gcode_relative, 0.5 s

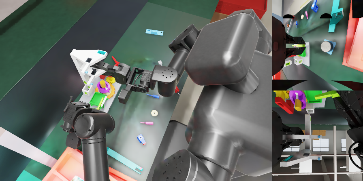R 528 -63 220, 99 13 -4, 4 1 100, 14. L 439 81 81, 7 -53 -84, 99 13 0, 12. Camera 101 321 886, 25 -46 -85, -88 -47 0

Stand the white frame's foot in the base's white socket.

T1 G91 G1 X-0.1 Y7.6 Z-14.9 A0.1 B-1.1 C0.1 S0.0
T2 G91 G1 X0.0 Y0.0 Z0.0 A0.0 B0.0 C0.0 S0.0
